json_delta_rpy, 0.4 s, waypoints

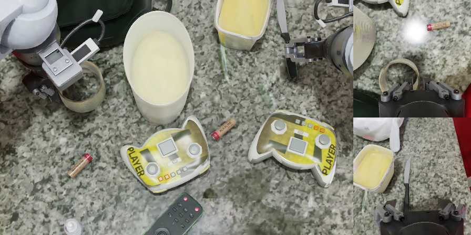R 575 -311 80, 50 -2 -87, -4 -100 0, 89. L 567 136 39, 0 0 -100, -50 87 0, 21. Camera 146 1 993, 34 -6 -94, -16 -99 0

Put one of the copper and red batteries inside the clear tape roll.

{"right": {"position": {"x": 0.1, "y": -0.2, "z": 0.1}, "rotation": {"roll": 0.3, "pitch": 0.2, "yaw": -0.4}, "grip": 1.00}, "left": {"position": {"x": -7.1, "y": -4.3, "z": 48.5}, "rotation": {"roll": -0.8, "pitch": -0.6, "yaw": -6.3}, "grip": 0.24}}
